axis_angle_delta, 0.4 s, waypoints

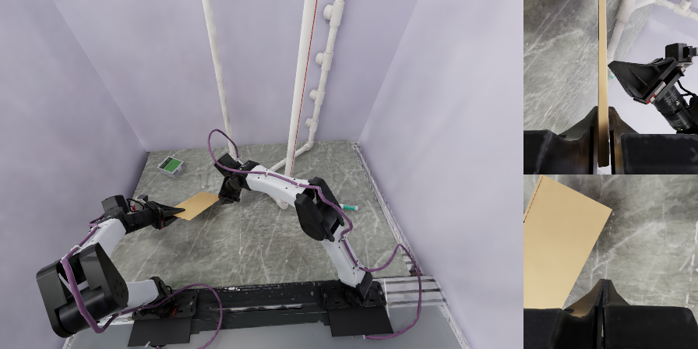R 336 127 101, 32 42 -85, -14 -86 -48, 0. L 276 272 137, 61 -63 -48, 50 -15 85, 8. Camera -116 -27 809, 63 -1 -78, -5 -100 -3

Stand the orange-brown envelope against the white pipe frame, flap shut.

right position: -0.4 0.2 4.9; rotation: 0.76 -0.64 -0.07 6.9
left position: -0.2 -0.1 -0.1; rotation: -0.99 -0.13 0.02 0.5; gripper: 0.0
